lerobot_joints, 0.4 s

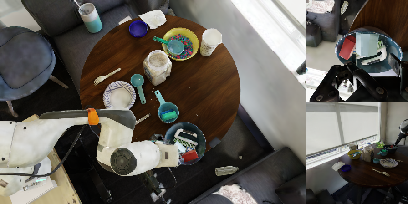R joints 29 10 -58 -116 28 148 -56, 616 -298 105, 47 -11 -87, -13 97 -19, 67. Camera 504 -317 968, 16 25 -96, 84 -54 0
{"j1.pos": 29.1, "j2.pos": 9.9, "j3.pos": -57.8, "j4.pos": -116.2, "j5.pos": 27.9, "j6.pos": 148.2, "j7.pos": -55.9, "grip.pos": 76}

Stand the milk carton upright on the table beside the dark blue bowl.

{"j1.pos": 26.4, "j2.pos": 13.9, "j3.pos": -55.1, "j4.pos": -116.3, "j5.pos": 32.6, "j6.pos": 151.6, "j7.pos": -58.6, "grip.pos": 75}
